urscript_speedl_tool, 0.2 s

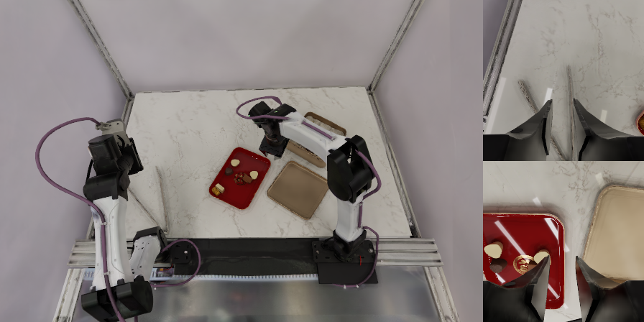R 78 835 514, 12 94 31, 89 4 -45, 29. L -369 711 428, -20 58 79, 97 0 25, 23. Camera 945, -3 86 50, 100 4 0

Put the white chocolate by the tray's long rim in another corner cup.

speedl(in_tool([-0.152, -0.124, -0.039, 0.09, 0.02, -0.23]), a=5) # right
rq_move(170) # right
speedl(in_tool([0.000, 0.000, 0.000, 0.00, 0.00, 0.00]), a=5) # left
rq_move(186) # left
